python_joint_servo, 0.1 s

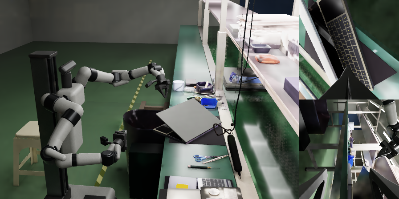R joints 14 55 10 -124 -38 -68 -3, 388 -107 4, 17 99 0, 0 0 100, 59. L joints -52 46 -17 -88 -5 -41 -84, 594 157 160, 29 -49 -82, -41 71 -57, 0. Torso joints 400. Base. Camera 741 -1738 832, -12 93 -34, 99 13 0
right.servo_j([0.248, 0.968, 0.167, -2.162, -0.658, -1.187, -0.044])
right.gripper.move(0.059)
left.servo_j([-0.911, 0.799, -0.297, -1.544, -0.096, -0.723, -1.472])
left.gripper.move(0.000)
torso.move(0.400)
base.move(0.000, 0.000, 0.000)

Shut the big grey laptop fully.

right.gripper.move(0.060)
base.move(0.011, 0.000, 0.000)
